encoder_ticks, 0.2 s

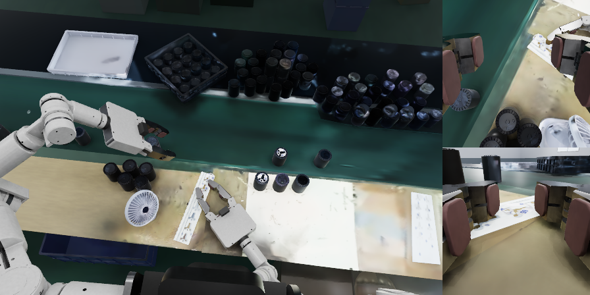R joints 99 -85 -143 -77 -113 13 125, 506 95 21, 77 64 -6, 64 -77 -4, 53. L joints -152 -46 144 -110 -81 76 10, 572 234 262, 24 -52 -82, -92 -38 -3, 95. Camera 19 -8 1278, 48 3 -88, 8 -100 1
3175,1081,422,1170,759,2195,3476,53,316,1530,3688,796,1121,2915,2158,95

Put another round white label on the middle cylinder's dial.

3175,1081,422,1170,759,2195,3476,55,314,1526,3687,801,1117,2917,2161,98
